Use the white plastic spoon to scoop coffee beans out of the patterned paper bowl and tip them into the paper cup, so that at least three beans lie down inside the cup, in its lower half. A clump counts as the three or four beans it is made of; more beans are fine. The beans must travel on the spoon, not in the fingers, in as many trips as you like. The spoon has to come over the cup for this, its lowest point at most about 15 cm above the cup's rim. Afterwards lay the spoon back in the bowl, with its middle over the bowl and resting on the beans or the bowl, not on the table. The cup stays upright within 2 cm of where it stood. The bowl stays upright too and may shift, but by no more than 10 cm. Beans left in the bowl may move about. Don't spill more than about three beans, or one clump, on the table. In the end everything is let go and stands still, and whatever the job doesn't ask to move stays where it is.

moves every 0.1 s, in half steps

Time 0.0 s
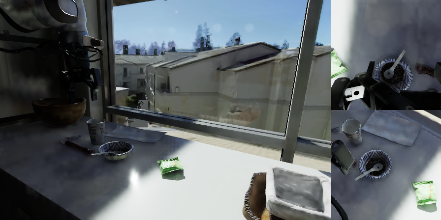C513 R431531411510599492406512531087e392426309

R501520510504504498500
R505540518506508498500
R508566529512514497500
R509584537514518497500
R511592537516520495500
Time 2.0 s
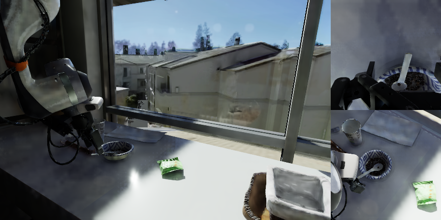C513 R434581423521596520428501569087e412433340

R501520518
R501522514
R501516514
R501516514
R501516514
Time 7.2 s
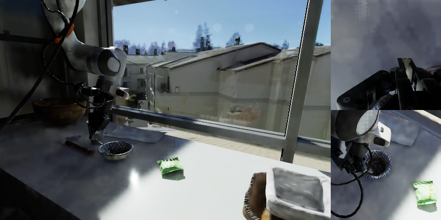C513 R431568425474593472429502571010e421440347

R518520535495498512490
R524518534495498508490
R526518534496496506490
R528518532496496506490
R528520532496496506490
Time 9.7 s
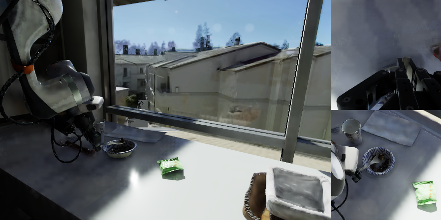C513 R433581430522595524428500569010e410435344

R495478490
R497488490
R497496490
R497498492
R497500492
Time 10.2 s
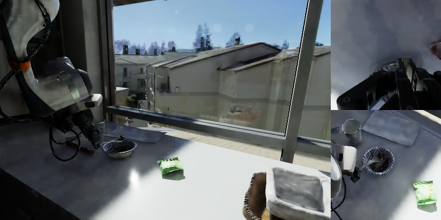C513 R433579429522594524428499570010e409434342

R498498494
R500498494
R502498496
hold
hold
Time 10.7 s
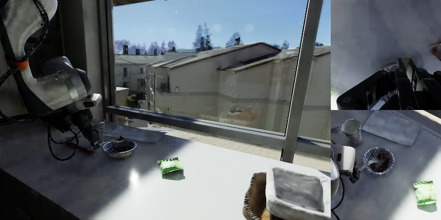C513 R432579429523594523429500570010e409433341

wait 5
R494486506502500498490
R489472511506502496490
R472452524509508493490
R459436535511516489490
R445436548509520489490
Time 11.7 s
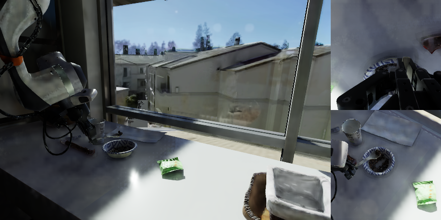C513 R429573432527593525432500573010e406432339

R438438558509522489490
R435448566509524491490
R435460570506526494490
R435470574504526496490
R435478576502528498490
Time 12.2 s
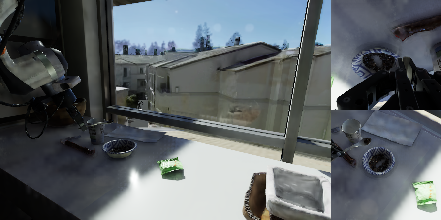C513 R416563441536590524444500583010e400431337

R432488582500528500490
R432498588500528502490
R430506591500528504490
R431512595500528504490
R431516597498530506490
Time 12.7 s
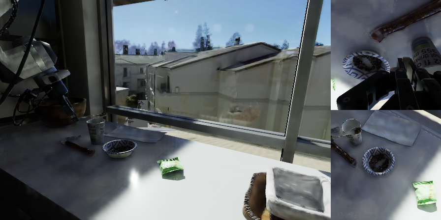C513 R405558451539590519457500590010e397433343

R431518597498530506490
R450520579498522506490
R455522573498520506490
R461522567498518506490
R463520566500518506490
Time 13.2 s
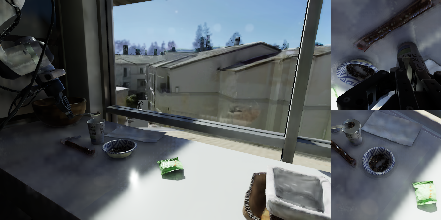C513 R394558462538592512470501595010e394439354

R466518560500516504490
R470520554500514504490
R475520546500514504490
R479520543500512504490
R481518539500510504490
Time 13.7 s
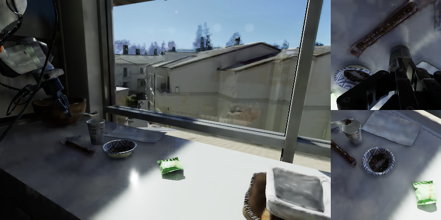C513 R390558468538592509476500597010e393443359

R483518537500510504490
R483518537500510504490
R484518535500510504490
R486518533500508504490
R490518527500506504490
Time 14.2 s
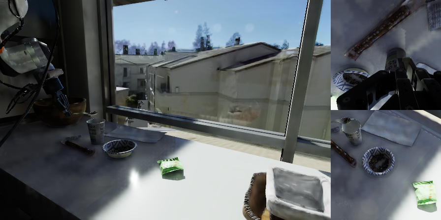C513 R387559471537593507480500598010e392445362

R492518524500506504490
R497518520
R497516518
R497516518
R497516518
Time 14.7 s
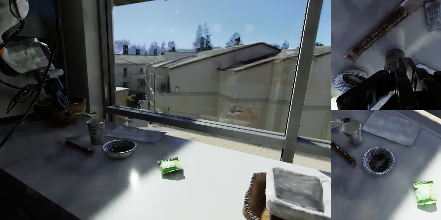C513 R387559472536593507480500598010e392446363

R497516516
R499512512
R501508508
R504502502
R504496500
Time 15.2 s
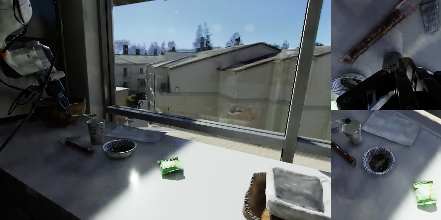C513 R387561474535593506482500598010e392448365

R502494496
R500496496
R500496496
R500496496
R502496496
R502496496
R502496496
R502496496
R502496496
R502496496
R502498496
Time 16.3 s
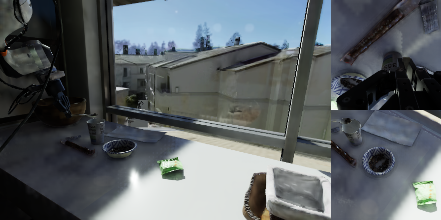C513 R387561474535593506482500598010e392448365

R502500496
R502500496
hold
hold
hold
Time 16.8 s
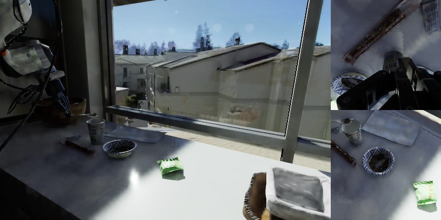C513 R387561473535593506482500598010e393448365

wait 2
R498490502499498510490
R496480502496498522490
R496466500493498538490
R494456502493498548490
R498450506492498554490
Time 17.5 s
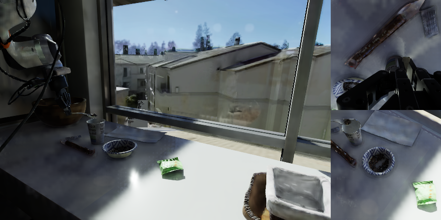C513 R387556472520598502482502598010e397446363

R497450508494498556490
R499454510492498558490
R499456512492498558490
R503458512490498557490
R505458514490498557490
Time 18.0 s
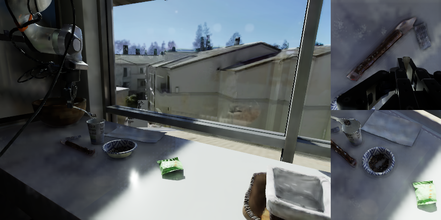C513 R390547471487599497482501598010e405444360

R509460519490498557490
R512466525490500559490
R516472529490500559490
R522478534490500561490
R522484536492498556490
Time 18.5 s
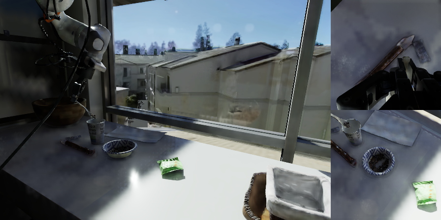C513 R395540471456589490482502598010e415448362

R517488537495500550490
R513492537495500542490
R508492535498500536490
R502494530498500528490
R504494528498500526490
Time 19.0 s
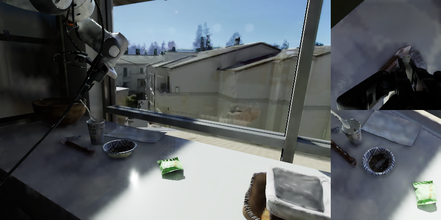C513 R398539473440579488482501598010e422455366

R506494524498500526490
R512492525498500528490
R510496525498502524490
R508498523499502518490
R502500522501502514490
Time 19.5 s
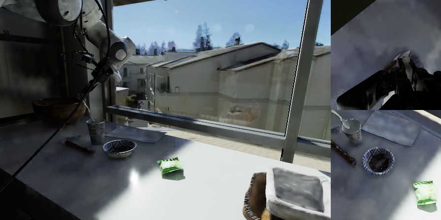C513 R400538473433573486481501598010e425460368

R499498520501500510490
R497498518501500510490
R499498516499500508490
R501500514499502508490
R503502512
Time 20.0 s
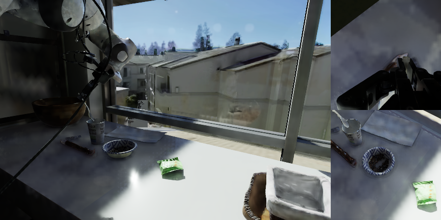C513 R399538475430571486481500598010e426462370

R501502508
hold
hold
R498496498
R498496496
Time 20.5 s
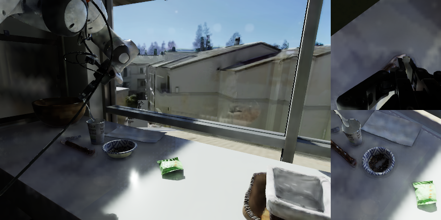C513 R400538476429569487481500598010e427464371

R500498496
R500500496
R500500496
R500500496
R500500496
R500500496
R500500496
R500500496
R500500496
R500500496
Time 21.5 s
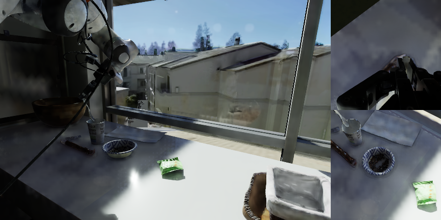C513 R399538476429569487482500598010e427464371

R500500496
R500502496
hold
hold
hold
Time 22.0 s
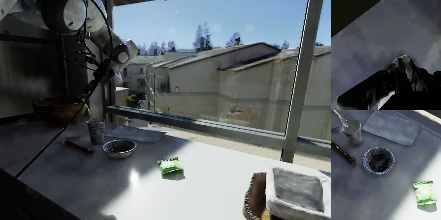C513 R399538475429569486482501598010e427463370

hold
hold
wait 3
R498492496505498490490
R497482490505496480490
R504478472508492466490
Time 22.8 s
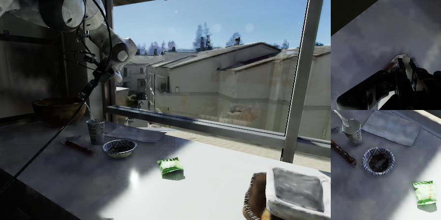C513 R400537475432572487481500598010e426461369

R509476457511488457490
R524488438511484451490
R537502424512482449490
R552520415513480453490
R558536412515478457490
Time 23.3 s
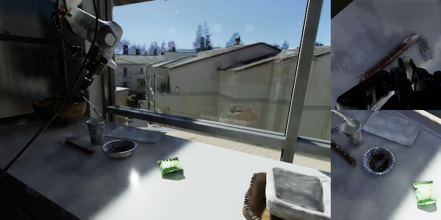C513 R405535466456589487473501596010e418447359

R551538423512480465490
R551544425512480469490
R551548429512478469490
R551552431512478469490
R551558435514478471490
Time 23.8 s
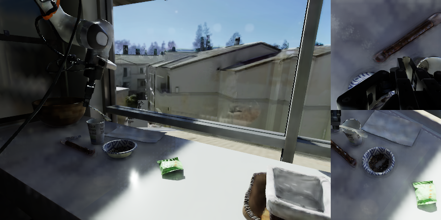C513 R415544454476597490465501594010e413438349

R546562437514478471490
R546566439514478471490
R531546456511482479490
R527550462511484481490
R526556468511484481490
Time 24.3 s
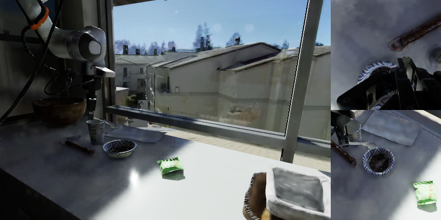C513 R423555444491599495458500591010e410434343

R530570466512482477490
R520554475509484483490
R515560481509486485490
R513564489509488485490
R515572491509490483490
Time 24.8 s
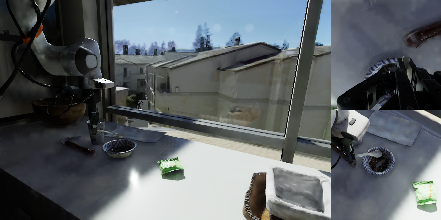C513 R428566438501600500453500588010e410434342

R506562496507492486490
R498562504507494490490
R493558512506494494490
R493556516504496494490
R493552518504496496490
